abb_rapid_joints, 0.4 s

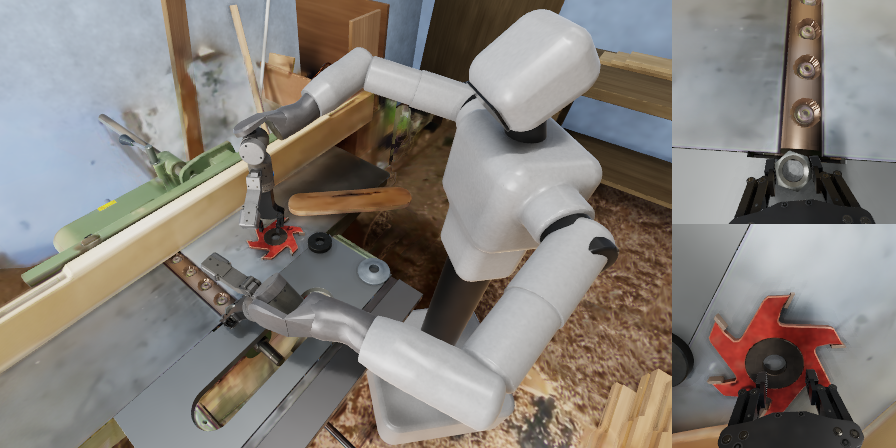R joints 102 23 -119 -61 42 41 66, 534 -146 45, 2 8 -100, 98 -20 0, 40. L joints -74 35 79 -73 -75 46 -4, 622 96 36, 51 -43 -74, -64 -77 0, 35. Camera 441 543 758, -9 -69 -72, -99 14 0
T_ROB_R: MoveAbsJ [102.5,22.5,-119.0,-61.1,41.8,41.2,66.1], vmax, fine, tool0;
T_ROB_R: g_MoveTo 39.9;
T_ROB_L: MoveAbsJ [-74.4,35.3,79.4,-73.4,-75.4,45.9,-3.8], vmax, fine, tool0;
T_ROB_L: g_MoveTo 35.3;

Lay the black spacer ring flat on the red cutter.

T_ROB_R: MoveAbsJ [108.0,26.7,-119.1,-78.2,49.3,55.5,57.5], vmax, fine, tool0;
T_ROB_R: g_MoveTo 37.0;
T_ROB_L: g_MoveTo 0.0;
